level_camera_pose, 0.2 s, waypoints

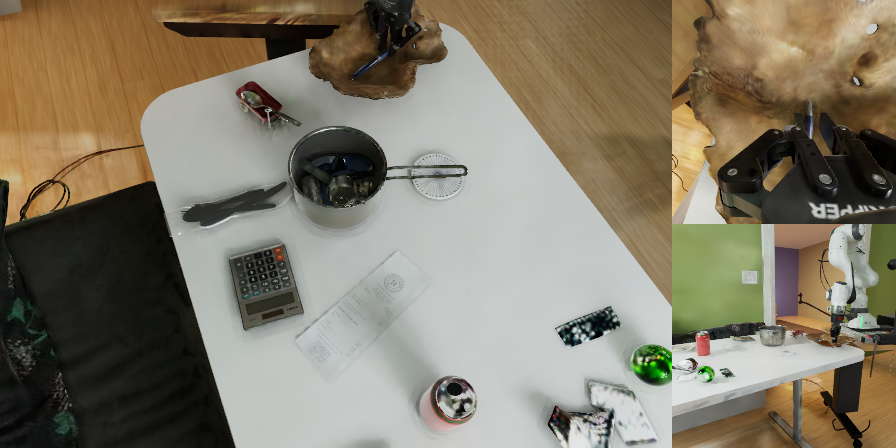R 120 789 850, -3 100 -3, 73 0 -68, 25. Camera 823, 1 89 46, 100 -1 0
R530697462497600497573500432025

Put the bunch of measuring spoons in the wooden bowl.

R530687463497600497574500432024
